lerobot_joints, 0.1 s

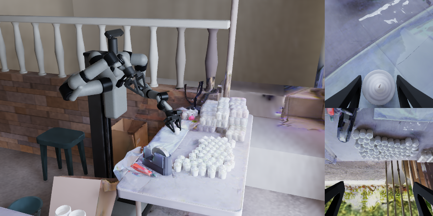R joints 48 80 112 -139 23 -66 -92, 282 -241 373, 57 1 -82, -2 100 1, 89. L joints 11 34 -29 -132 16 56 3, 397 43 36, 54 -38 -75, -58 -82 0, 47. Camera 939 -1641 830, -33 88 -34, 93 36 0
{"right_j1.pos": 47.7, "right_j2.pos": 79.9, "right_j3.pos": 111.7, "right_j4.pos": -139.4, "right_j5.pos": 23.2, "right_j6.pos": -66.4, "right_j7.pos": -91.5, "right_grip.pos": 99, "left_j1.pos": 11.2, "left_j2.pos": 34.3, "left_j3.pos": -29.3, "left_j4.pos": -131.6, "left_j5.pos": 15.9, "left_j6.pos": 56.2, "left_j7.pos": 2.6, "left_grip.pos": 52}

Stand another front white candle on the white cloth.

{"right_j1.pos": 47.7, "right_j2.pos": 79.9, "right_j3.pos": 111.7, "right_j4.pos": -139.4, "right_j5.pos": 23.2, "right_j6.pos": -66.4, "right_j7.pos": -91.5, "right_grip.pos": 99, "left_j1.pos": 11.3, "left_j2.pos": 34.5, "left_j3.pos": -29.1, "left_j4.pos": -131.9, "left_j5.pos": 16.3, "left_j6.pos": 56.7, "left_j7.pos": 2.2, "left_grip.pos": 53}
